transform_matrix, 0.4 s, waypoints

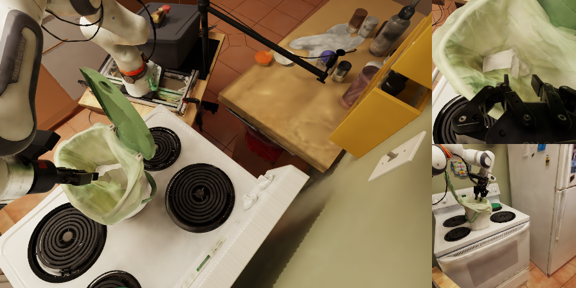R 181 -556 215, 21 41 -89, 97 1 23, 45. Camera 572 -672 826, -11 44 -89, 97 26 1
matrix: -0.101 0.973 0.206 0.181 0.914 0.009 0.406 -0.556 0.393 0.229 -0.891 0.215; gripper: 0.045

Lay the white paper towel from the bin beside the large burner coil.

matrix: -0.103 0.974 0.202 0.201 0.914 0.012 0.406 -0.525 0.393 0.226 -0.891 0.140; gripper: 0.044
